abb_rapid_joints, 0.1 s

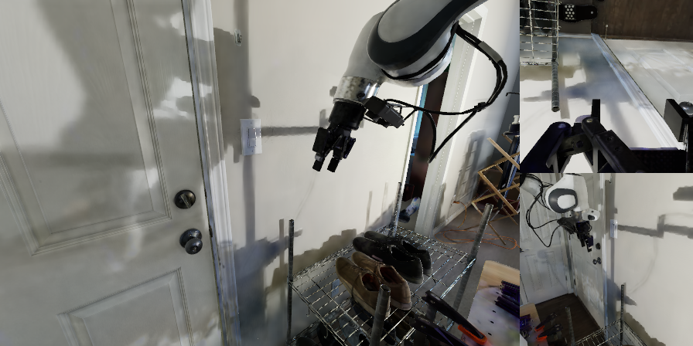R joints 10 -28 4 -147 17 133 4, 436 140 352, 22 23 -95, -2 97 23, 64. Camera 144 554 476, 79 -55 -26, -58 -82 -4
MoveAbsJ [9.6,-28.3,3.9,-146.8,17.3,133.5,3.6], vmax, fine, tool0;
g_MoveTo 63.9;

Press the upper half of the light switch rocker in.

MoveAbsJ [5.9,-24.1,11.5,-140.4,9.3,141.7,14.1], vmax, fine, tool0;
g_MoveTo 22.3;
